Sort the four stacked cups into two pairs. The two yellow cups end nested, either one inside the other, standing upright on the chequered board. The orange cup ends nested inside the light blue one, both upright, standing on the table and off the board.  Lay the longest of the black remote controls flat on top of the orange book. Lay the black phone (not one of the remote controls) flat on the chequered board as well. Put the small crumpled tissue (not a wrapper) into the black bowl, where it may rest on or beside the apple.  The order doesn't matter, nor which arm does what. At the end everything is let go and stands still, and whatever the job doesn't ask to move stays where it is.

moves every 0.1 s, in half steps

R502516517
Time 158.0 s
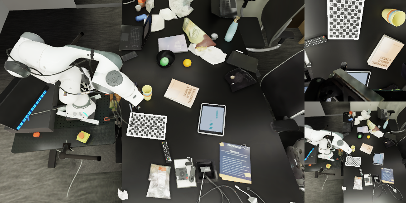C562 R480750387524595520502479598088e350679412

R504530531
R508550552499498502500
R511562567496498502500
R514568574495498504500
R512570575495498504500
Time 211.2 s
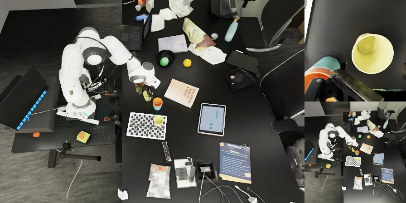C562 R492847455500600501483499598088e420693437

R479508501
R480512502
R482514504
R485512503
R488508503
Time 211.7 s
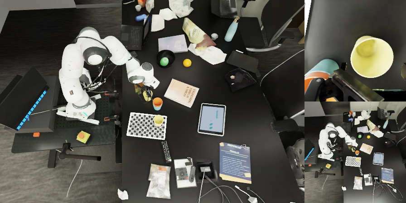C562 R491848455500600501483499598088e421693438

R489504501
R490502500
R490502500
R490502500
R490502500
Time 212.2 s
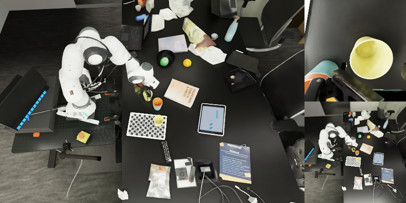C562 R490849455500600501484499599088e421693438

R493500499
R495500496
R499498494
R501496493
R502496494
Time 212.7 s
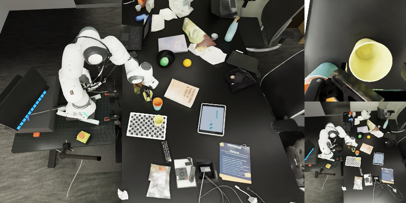C562 R489849455500600500485500599088e421693439

R502496497
hold
hold
R499496502
hold
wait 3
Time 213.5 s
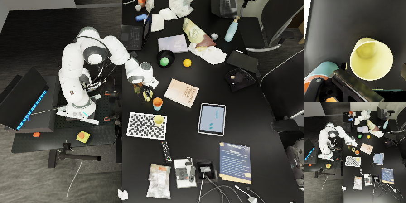C562 R489849455501600500485501599088e421693439

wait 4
R500514500
R502526501
R503530502
R506538502
R509540505
R512542504
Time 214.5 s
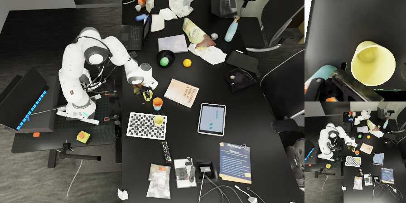C562 R488851454500600499485501599088e422694439

R514540505
R515538509
R517538511
R519536512
R519530512
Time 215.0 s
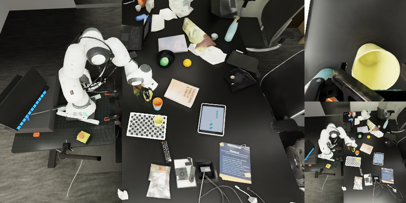C562 R488855454500600498485502599088e424696440

R519526512
R517522511
R517520511
R517518511
R517518511
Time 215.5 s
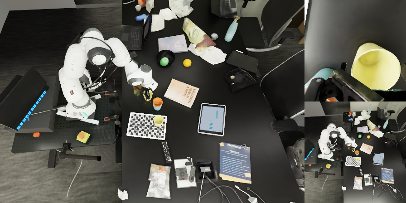C562 R488856454500600498484502599088e425697440

R514518508
R511514506
R506508502503500500460
R503502500502500501460
R500498500502498501460
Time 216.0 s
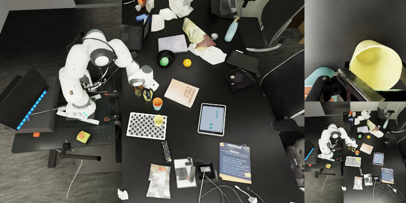C562 R490858455500600500485501599078e427699440

R497496500502498501460
R496496499502498501460
R496496499500498500460
R496496499
R496496499
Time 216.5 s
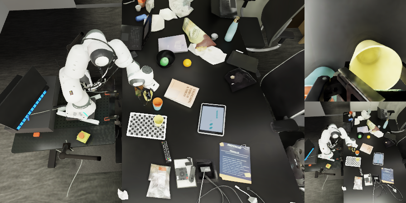C562 R490858455500600500484500599078e427699440

R496496499
R496496499
R496496499
R496496499
R496496499
R496496499
R496496499
R496496499
R497496500
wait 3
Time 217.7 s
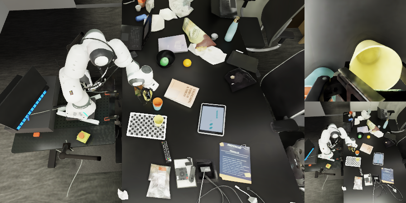C562 R490858456500600500484500599078e427699440

hold
R502500497
hold
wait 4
R497482498500500503490
R491462495499500504490
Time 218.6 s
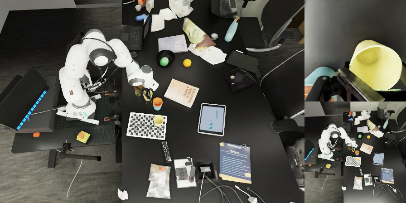C562 R490857455501600500484500599078e427699440

R493420489
R494384485499502504490
R499360469
R501350453499504504490
R509368426500506503490
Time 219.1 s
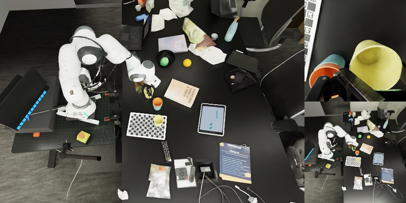C562 R492837451499600500485500599078e415689435

R516388404
R521428395
R524460394
R526480398499500502490
R531496405
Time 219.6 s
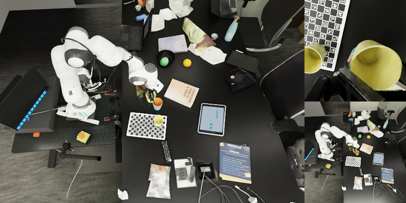C562 R496825434500600500489500599078e407683427

R535504409
R541508408
R547514407500500503490
R550520407
R551524408
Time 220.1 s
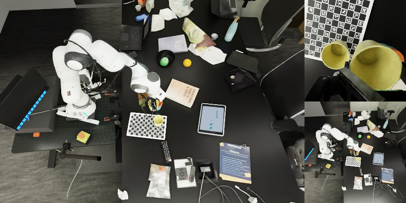C562 R501824415501600499489501599078e410684423

R541522438
R540524445
R538524451
R537524453503500502490
R534524453
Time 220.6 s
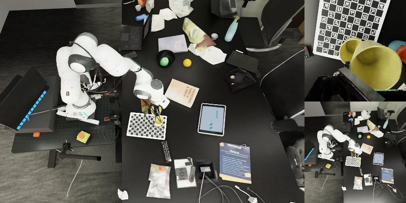C562 R505826405501600499489502599078e415687421

R532522459
R528520471
R525522481
R523526487
R520528490
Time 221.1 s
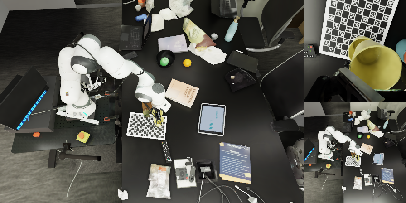C562 R507828399501600498490502599078e418689420

R520530490
R521532489
R521530489
R522526492
R522520494
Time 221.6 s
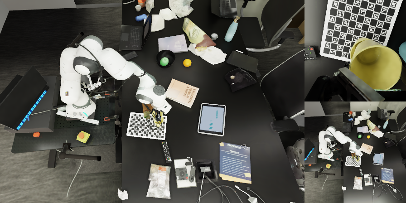C562 R507831398499600498490502599078e420690420

R522516497
R521514499
R521514499
R520514498
R518514499
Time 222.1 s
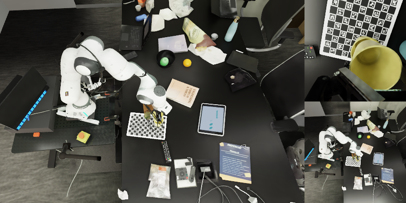C562 R508832397500600499490501599078e421691420

R513512500
R509508502
R503502502
hold
R497496500
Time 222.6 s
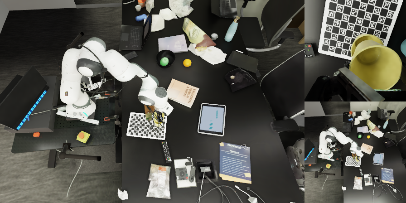C562 R510834397500600500489500599078e423693419

R497496500
R497496500
R497496500
R497496500
R497496500
R497496500
R497496500
R497496500
R496496502
R494496501
R494498501
R494500501
R494500501
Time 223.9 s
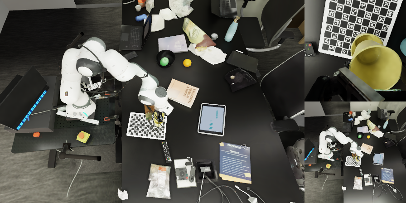C562 R510833397500600500489500599078e423692419

R494500501
hold
hold
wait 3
R501522498
R500544500
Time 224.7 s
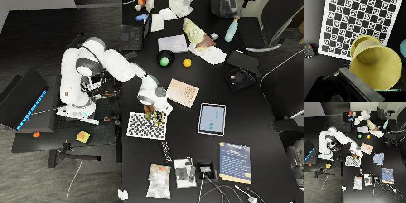C562 R509833397500600500489500599078e423692419

R501564498
R506576499
R508576499
R510568497
R512550497
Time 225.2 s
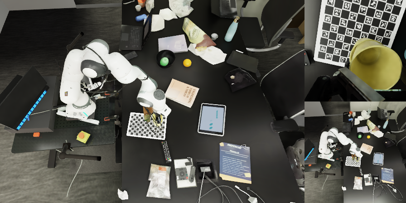C562 R508842398499600500490500599078e427696420

R515540497
R518534496
R520534498
R520536498
R520538498
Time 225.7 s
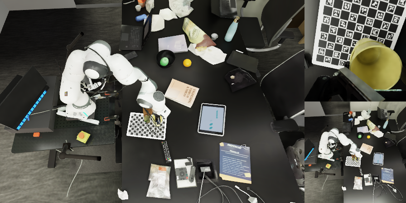C562 R507847397499600500490500599078e429698419

R520538498
R520534498
R520528498
R521524499
R521520499
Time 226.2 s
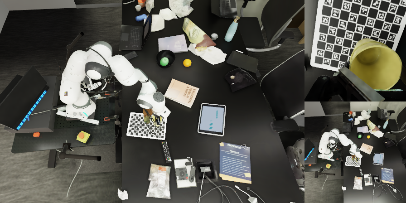C562 R507849397499600500490500599078e431699419

R521518499
R520518498
R520518498
R517516498
R512514497
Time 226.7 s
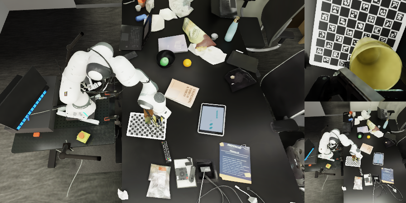C562 R509851397500600500490500599078e432701419

R508508499
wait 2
R496498502
R496498502
R496498502
R496498502
R496498502
R496498502
R496498502
R496498502
R494498501
R494498501
R494498501
R494498501
R496498502
R496498502
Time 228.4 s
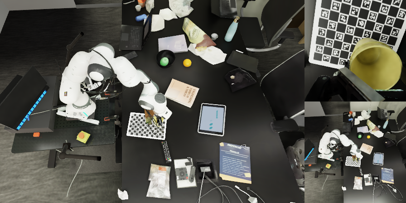C562 R510852397500600500489500599078e433702419

R496498502500502500514
R496498502500502500510
R496498502500502500510
R497496500500502500505
R497480500500502500500
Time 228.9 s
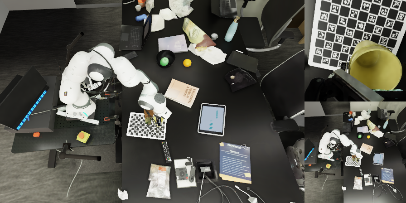C562 R509852397499600500490500599088e433701419

R496464502500500503500
R500440500500500500500
R503420500
R501420496
R495426494
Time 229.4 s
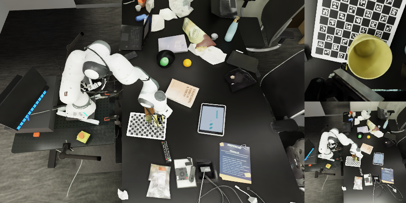C562 R511844398501600502490499599088e429697419

R491452493
R487474490495500504500
R487492490494500505500
R490498490494500505500
R493500489494500505500
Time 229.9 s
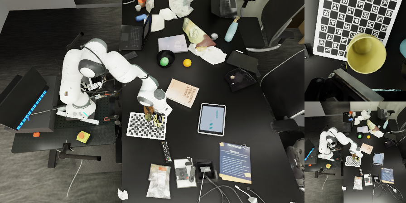C562 R510838399502600502489498599088e425694419

R496498489495502504500
R497498490
R499498494
hold
hold
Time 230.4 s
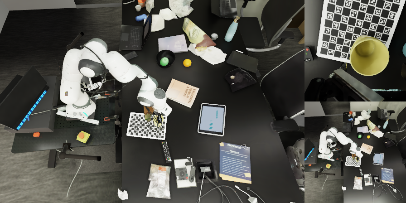C562 R509838397500600500490500600088e425694419

R503498500
R504498501
R503498500
R503498500
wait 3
R499506484e506506495
R495518441502506504500e518516486
R486536375502514507500e536532470
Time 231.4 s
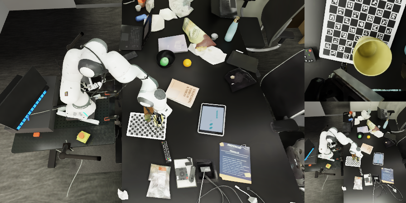C562 R508837394499600500493500600088e426695418

R472558301505524509500e556556447
R453582238508530509500e574580424
R464574295508520506500e565572436
R445582270508520503500e569588424
R424586249507522501500e566604412
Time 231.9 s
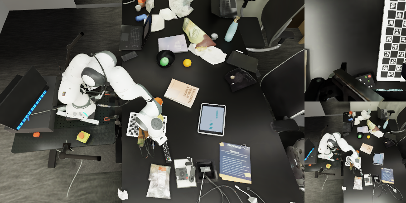C562 R497846352493600503511498599088e433703407

R443570309506516499500e553586432
R413574270502516497500e547602413
R384574251502516494500e540616399
R413560309501510493500e531596420
R385562289498506493500e521608408
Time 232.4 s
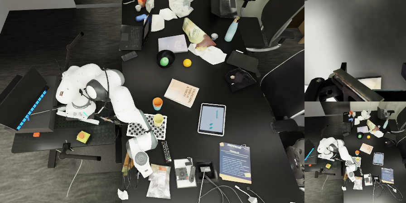C562 R475854310494600505525496597088e438717392

R374560291496504492500e512614403
R357556286492500491500e503622401
R358554298492498491500e495620402
R381550337491494493500e489608416
R425544388492492494500e493586441
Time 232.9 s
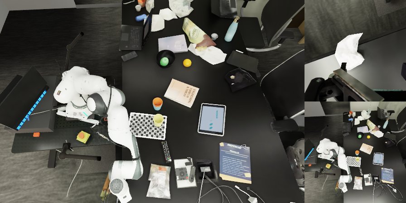C562 R448858276498600502530498596088e438732377

R471538437495490496500e499560466
R500532470497490498500
R512526484497492498500
R509522489498494496500
R503520490498496496500
